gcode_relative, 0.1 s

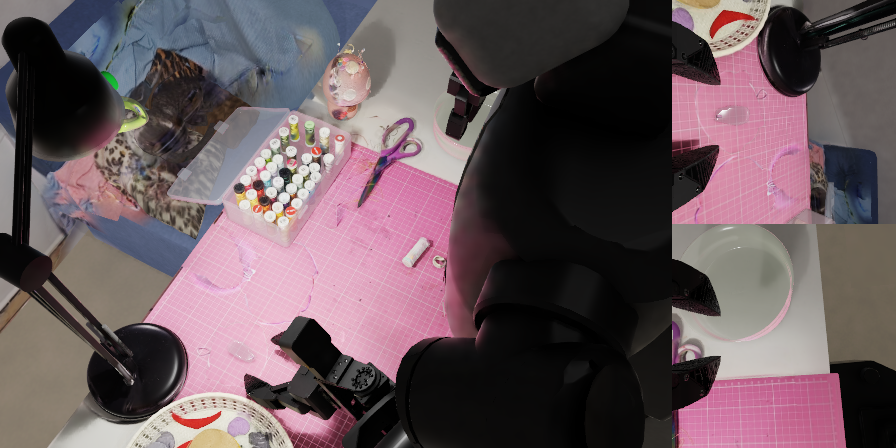R 180 -364 90, 0 -8 -100, 10 99 -8, 41. L 300 144 38, 80 -9 -60, -11 -99 0, 60. Camera 59 382 964, 23 -46 -86, -90 -44 0

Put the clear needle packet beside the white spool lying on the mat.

T1 G91 G1 X0.0 Y0.0 Z0.0 A0.0 B0.0 C0.0 S41.7
T2 G91 G1 X9.4 Y-1.6 Z-9.3 A0.3 B2.4 C0.4 S46.0
